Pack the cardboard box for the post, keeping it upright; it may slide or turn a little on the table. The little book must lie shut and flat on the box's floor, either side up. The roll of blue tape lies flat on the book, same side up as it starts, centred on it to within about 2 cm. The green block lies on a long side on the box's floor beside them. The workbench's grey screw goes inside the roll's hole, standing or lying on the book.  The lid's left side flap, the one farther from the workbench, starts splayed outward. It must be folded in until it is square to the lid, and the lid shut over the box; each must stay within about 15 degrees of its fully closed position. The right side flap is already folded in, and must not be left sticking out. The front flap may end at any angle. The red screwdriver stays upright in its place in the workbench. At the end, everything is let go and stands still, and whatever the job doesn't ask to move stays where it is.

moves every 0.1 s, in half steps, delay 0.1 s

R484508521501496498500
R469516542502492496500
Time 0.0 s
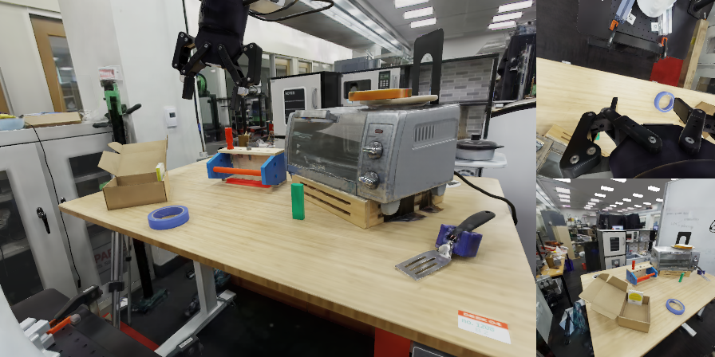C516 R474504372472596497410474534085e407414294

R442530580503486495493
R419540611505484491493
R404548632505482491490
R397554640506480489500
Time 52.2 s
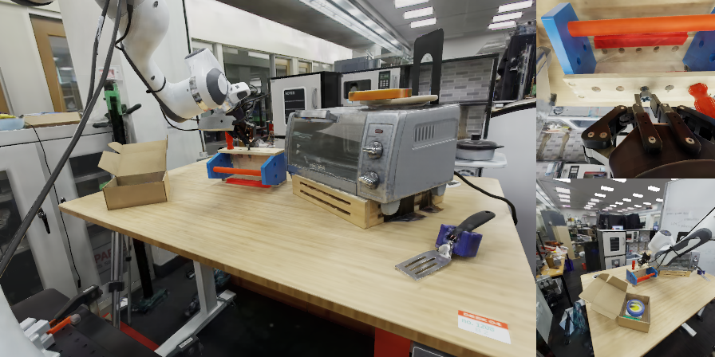C516 R481538499532582547417500556019e422441369

R448416475489492503490
R398444458480486508490
R360464445471480512490
R330478432465478515490
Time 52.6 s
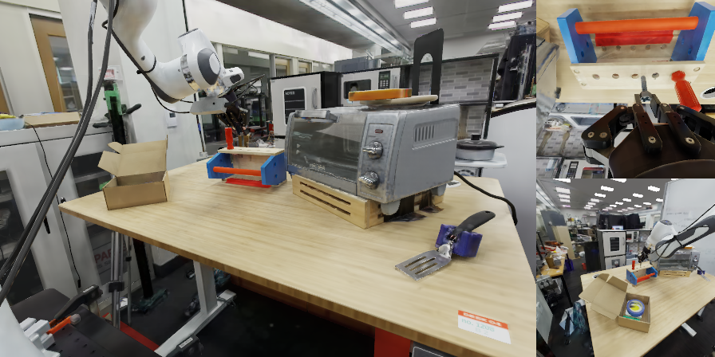C516 R470530496528587540416502555019e419436365

R321482424462476516490
R319488423459474517490
R322496425459472517490
R327508434456472520490
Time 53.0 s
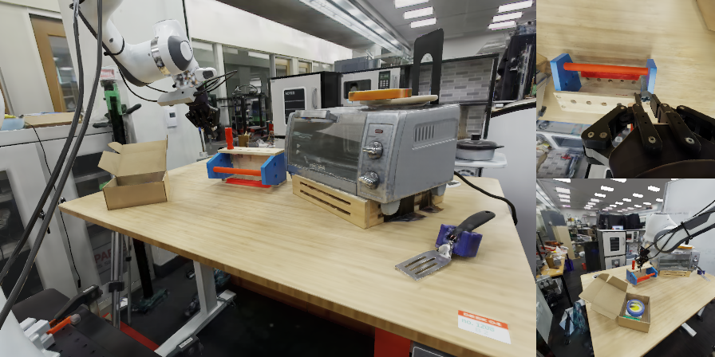C516 R446530488518595525412505547019e414432361

R332518446454472519490
R337530462451470520490
R341542480450468521490
R352554497452470522490
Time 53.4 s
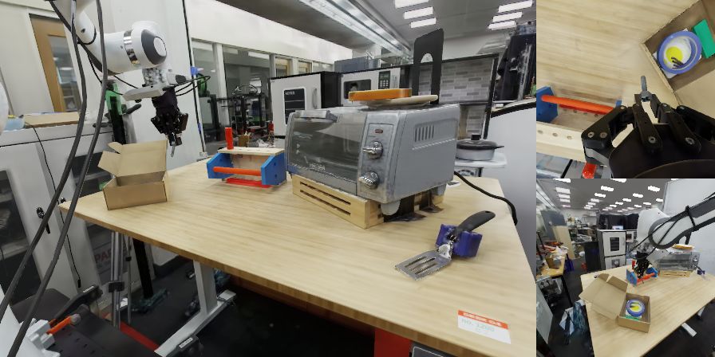C516 R418533476506600500406505534019e410433362

R364562510452472522490
R395556520463476519490
R421546526472482515490
R459526531485488510490
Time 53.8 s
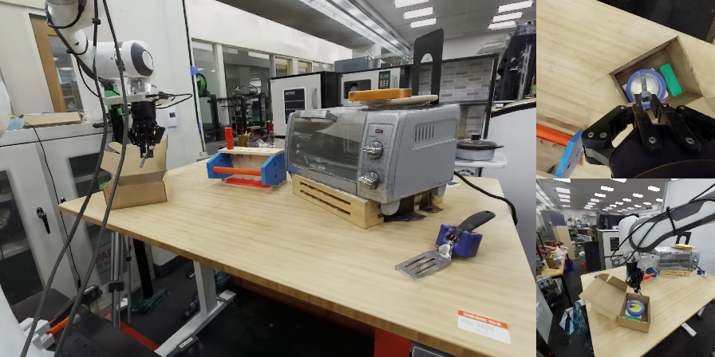C516 R394543472497596473402502520019e406445374

R486508531495492506490
R503496529503496504490
R508488524505496503490
R509488518
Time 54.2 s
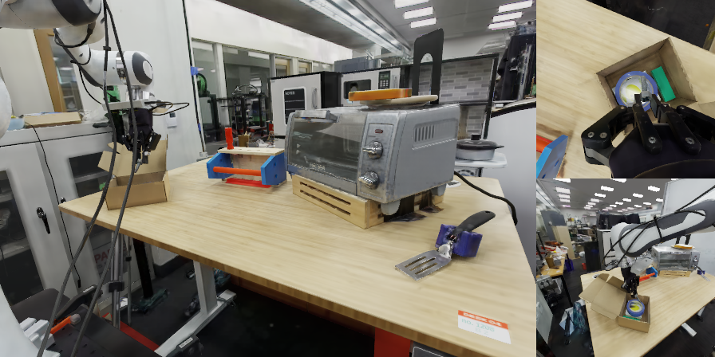C516 R392545474496595469402502518019e405451379

R508490515
R508494511
R508498506
R505502503
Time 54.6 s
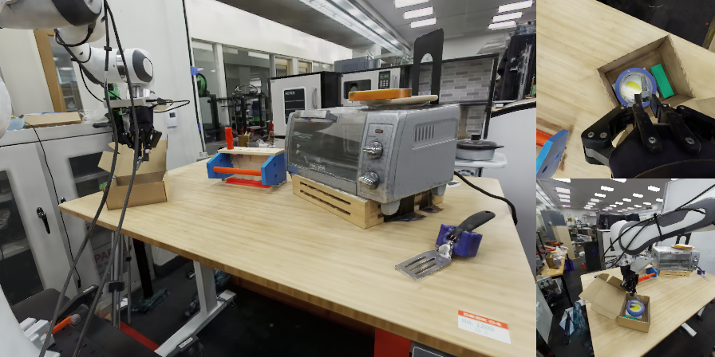C516 R392543476496596471401501517019e405452379

R504502502
hold
hold
hold
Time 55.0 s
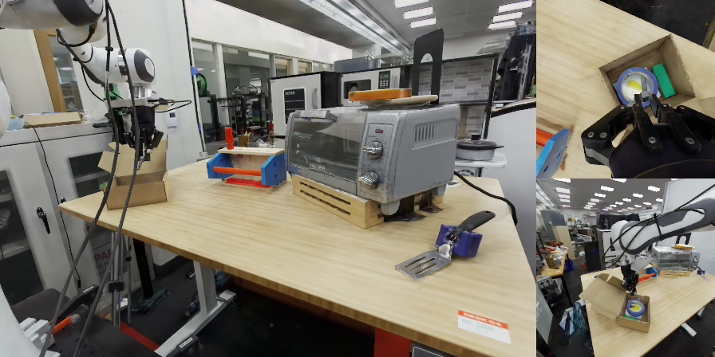C516 R393544476495596471401500517019e406452379

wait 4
R500522500
R501544498
R500574496
R500594491
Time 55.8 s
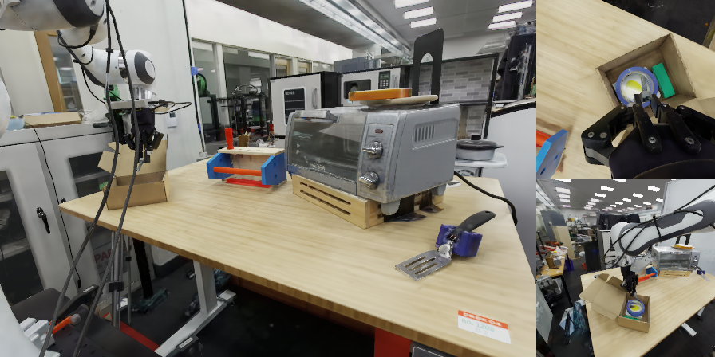C516 R393546476495596471401500517019e406453379

R501592489
R501578489
R502560492
R503546495
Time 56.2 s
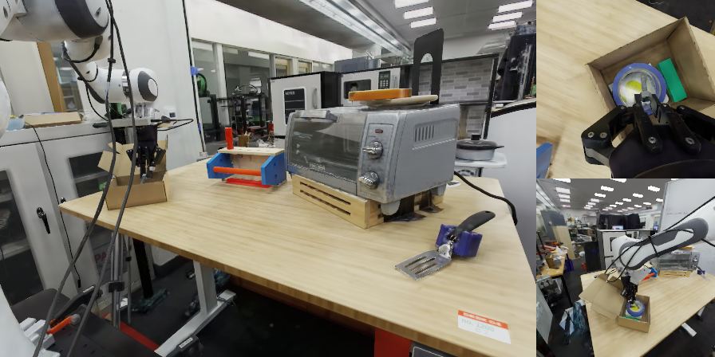C516 R392560475495595470402500517019e405457382

R503528495
R502514496
R504506497
R504502497
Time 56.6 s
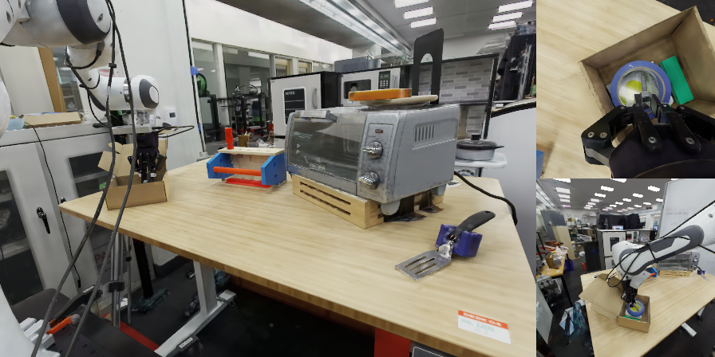C516 R392564475495595470402500517019e405458382

R504502497
R505502496
R503502495500498500514
R504500493500498500511
R503498495500498500511
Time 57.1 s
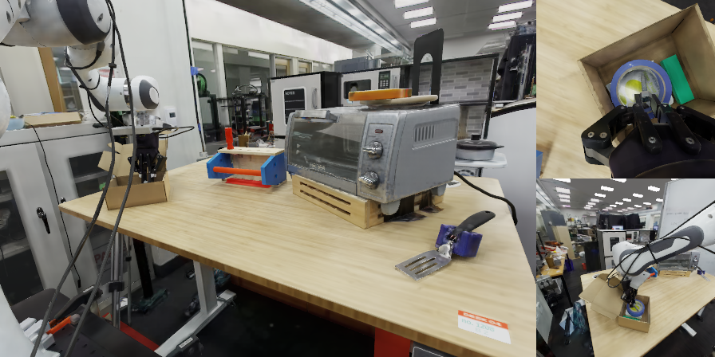C516 R392564475495596471401500517026e405458382

R505496496
R503494495
R502492496
R502492496
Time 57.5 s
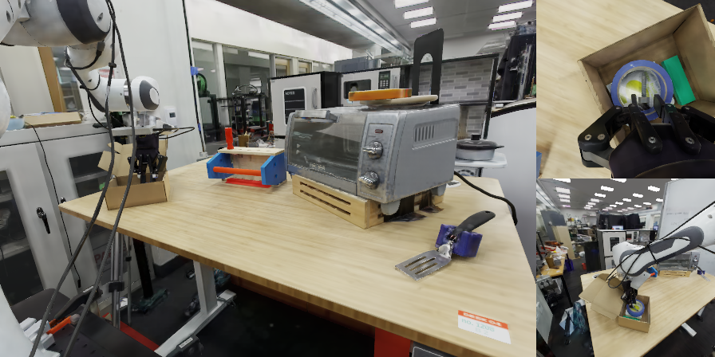C516 R393564475495596471401499516029e406458382

R501496498
hold
hold
hold
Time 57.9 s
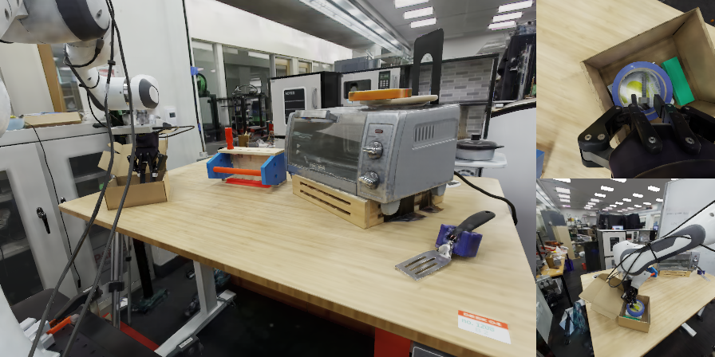C516 R393564474495596471401500516029e406456381

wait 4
R499470502
R499440502
R498390499503496495500
R496348491504492493500
R489368478515476481495
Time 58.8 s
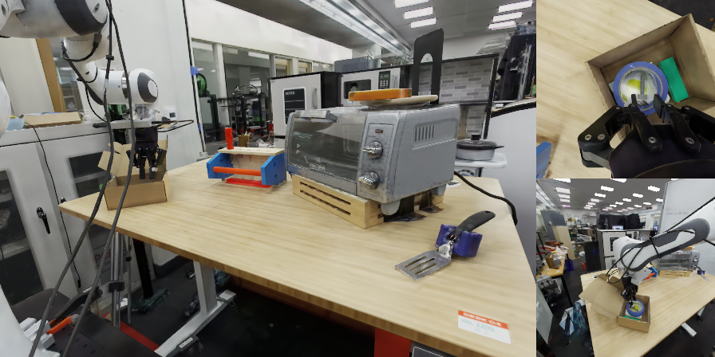C516 R393554476496596474401500515029e405452378

R482406466525460470495
R477454449530450459493
R474484441536446458500
R476494438536444458494
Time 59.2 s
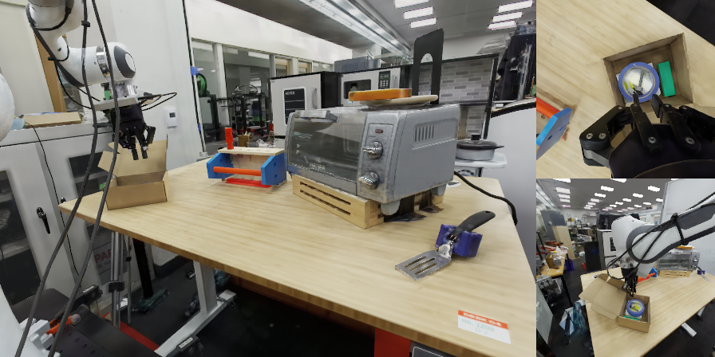C516 R389542474516598490401516494021e400439369

R481492436537444459500
R485488438539446460493
R484484440541448460500
R480482442542448463493
